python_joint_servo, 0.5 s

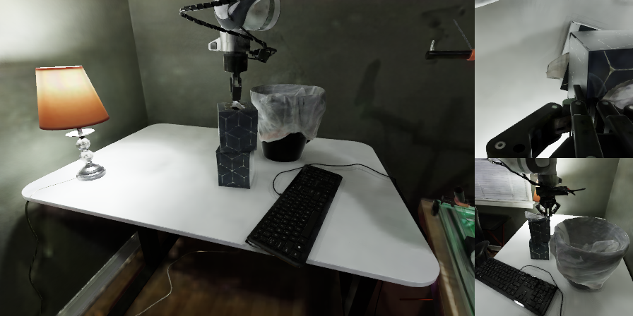R joints -6 31 -10 -83 6 115 -51, 687 -168 244, 0 0 -100, -55 84 0, 8. Camera 310 503 431, 44 -79 -44, -88 -48 -1
arm.servo_j([-0.110, 0.548, -0.167, -1.455, 0.101, 2.013, -0.882])
arm.gripper.move(0.008)

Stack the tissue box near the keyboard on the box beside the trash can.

arm.servo_j([-0.110, 0.525, -0.170, -1.424, 0.099, 1.959, -0.872])
arm.gripper.move(0.026)
